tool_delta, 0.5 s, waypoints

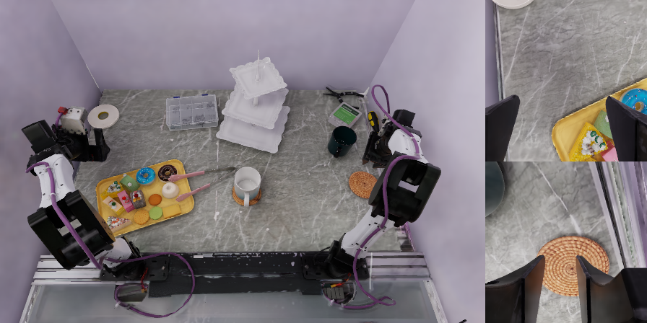R 469 874 530, 11 92 38, 94 2 -34, 35. L -457 784 519, 8 59 81, 100 -1 -10, 90. Camera 944, 2 86 52, 100 -2 0

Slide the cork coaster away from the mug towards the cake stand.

R499513506495500506501 L500500500500500500500
